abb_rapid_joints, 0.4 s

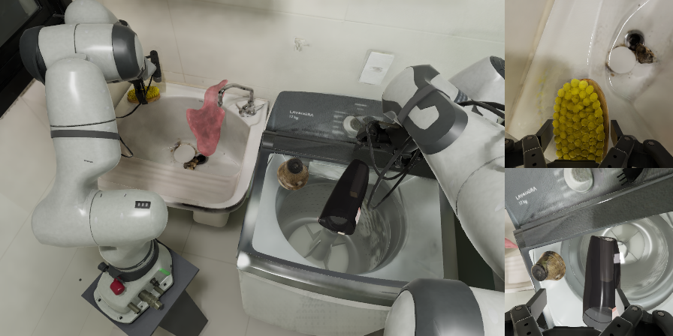R joints -18 -4 33 -126 27 123 -8, 492 -88 597, -2 34 -94, 14 -93 -34, 88. L joints 37 41 6 -103 -6 154 89, 497 786 332, 10 12 -99, -68 -72 -15, 75. Camera -61 -96 1282, 45 29 -84, 55 -84 0
T_ROB_R: MoveAbsJ [-17.9,-4.4,33.1,-125.8,27.1,122.8,-8.5], vmax, fine, tool0;
T_ROB_R: g_MoveTo 88.2;
T_ROB_L: MoveAbsJ [37.5,41.4,6.3,-103.3,-5.7,153.9,89.0], vmax, fine, tool0;
T_ROB_L: g_MoveTo 75.2;

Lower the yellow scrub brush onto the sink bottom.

T_ROB_L: MoveAbsJ [37.4,41.3,6.4,-103.1,-5.7,153.4,88.8], vmax, fine, tool0;
T_ROB_L: g_MoveTo 25.7;
